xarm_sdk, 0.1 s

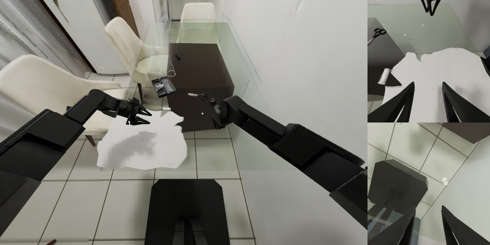R 510 -159 83, 0 0 -100, 49 -87 0, 42. L 527 203 123, -3 -84 -54, -100 4 0, 44. Base. Camera 220 25 609, 51 0 -86, 1 -100 0
right.set_servo_cartesian([510.2, -159.3, 83.2, -180.0, 0.0, 29.6])
right.set_gripper_position(358)
left.set_servo_cartesian([527.3, 203.1, 122.6, 179.7, -57.1, -91.9])
left.set_gripper_position(373)
base.move(0.0, 0.0, 0.0)

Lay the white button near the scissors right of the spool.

right.set_servo_cartesian([510.1, -159.0, 83.4, -179.9, 0.0, 29.7])
right.set_gripper_position(360)
left.set_gripper_position(377)
base.move(9.2, 3.8, 0.0)
